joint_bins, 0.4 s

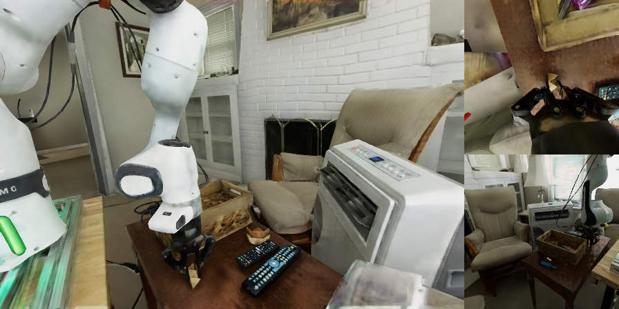R joints -18 51 10 -152 21 204 65, 303 -59 18, 0 0 -100, 100 -10 0, 22. Camera 177 -549 452, 46 85 -25, 87 -49 -7

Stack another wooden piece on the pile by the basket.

137 105 122 120 125 111 116 0
